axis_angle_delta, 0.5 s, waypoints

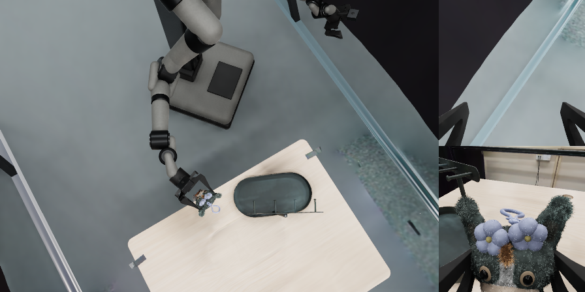R 290 -665 159, 93 -33 -18, -33 -94 0, 65. L 598 276 -72, 75 11 -66, -2 -98 -20, 89. Base. Camera 329 -639 1113, -6 17 -98, 94 35 0

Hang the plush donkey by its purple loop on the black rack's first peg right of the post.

right position: 0.0 0.0 0.0; rotation: 0.69 0.64 0.33 0.8; gripper: 6.2
left position: 0.0 0.0 0.0; rotation: 0.30 -0.81 0.50 0.1; gripper: 8.9
base: 0.3 2.5 0.3
